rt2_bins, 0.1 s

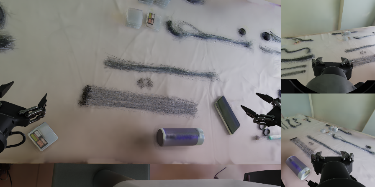R 337 -407 232, 67 44 -60, 59 -80 7, 89. L 300 332 224, 78 -22 -58, -27 -96 0, 89. Camera 133 218 850, 27 -29 -92, 1 -95 31

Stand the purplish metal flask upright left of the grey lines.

0 134 141 128 123 130 145 0 128 128 128 128 128 128 0
